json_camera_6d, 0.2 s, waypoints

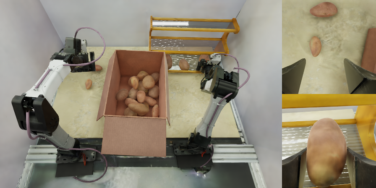R 436 -215 1036, 10 -84 53, 100 9 -5, 68. L -302 -140 852, -4 -16 99, 100 -7 3, 73. Camera 859, 1 -48 -88
{"right": {"position": [0.436, -0.215, 1.036], "rotation": [0.005, -0.535, -0.845, 0.995, 0.086, -0.049], "gripper": 0.068}, "left": {"position": [-0.302, -0.140, 0.852], "rotation": [-0.061, -0.984, -0.165, 0.997, -0.066, 0.027], "gripper": 0.073}}

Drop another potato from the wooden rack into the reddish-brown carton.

{"right": {"position": [0.436, -0.197, 1.027], "rotation": [0.010, -0.634, -0.774, 0.997, 0.062, -0.038], "gripper": 0.027}, "left": {"position": [-0.331, -0.106, 0.919], "rotation": [-0.024, -0.992, -0.125, 1.000, -0.026, 0.014], "gripper": 0.074}}
